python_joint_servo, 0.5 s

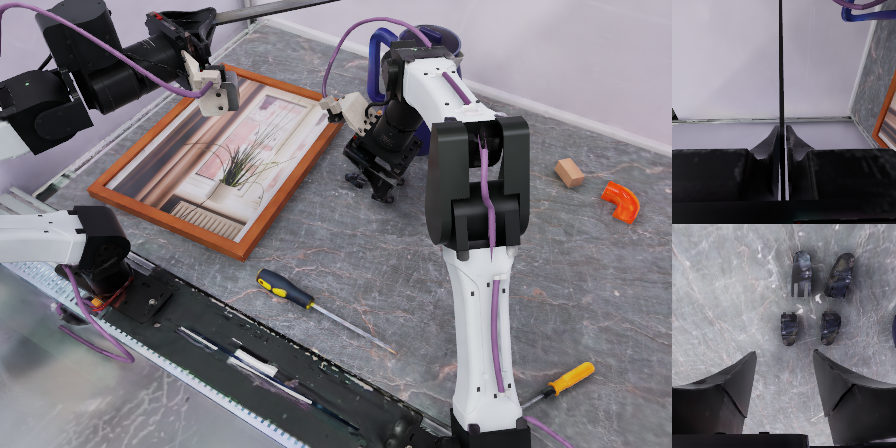R joints 37 136 122 -65 -15 -51, 375 3 55, -2 32 -95, 100 0 -2, 61. L joints -27 33 38 -5 -10 90, 274 241 343, 96 -29 -1, -1 0 -100, 5. Camera -205 -227 716, 54 31 -78, 50 -87 0
right.servo_j([0.642, 2.370, 2.121, -1.141, -0.267, -0.897])
right.gripper.move(0.061)
left.servo_j([-0.468, 0.584, 0.667, -0.086, -0.179, 1.573])
left.gripper.move(0.005)

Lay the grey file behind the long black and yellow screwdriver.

right.servo_j([0.597, 2.016, 1.800, -1.127, -0.331, -0.917])
right.gripper.move(0.062)
left.servo_j([-0.343, 0.547, 0.490, 0.059, 0.097, 1.571])
left.gripper.move(0.000)
